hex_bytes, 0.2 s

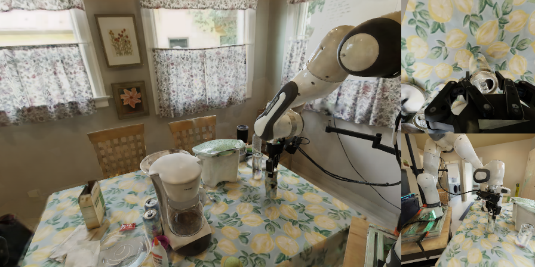R 310 546 787, 1 100 -3, -59 -2 -81, 56. Camera 702, -2 38 93, 100 6 0

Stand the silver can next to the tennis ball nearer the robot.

8CB7A781680D7F57FB621
